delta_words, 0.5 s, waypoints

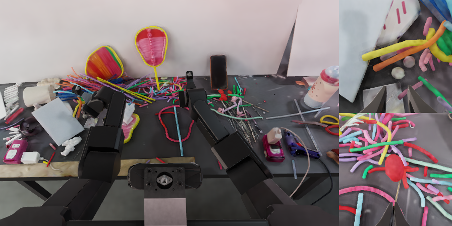R 65 671 645, -9 76 65, 99 0 13, 2. L -374 687 601, -66 72 21, 30 0 95, 24. Camera 745, -2 76 65, 100 3 0

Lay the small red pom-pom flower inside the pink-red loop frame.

R left 14 down 36 near 56 tipnear 1 ccw 1 close 2 L right 0 tipaway 0 open 1
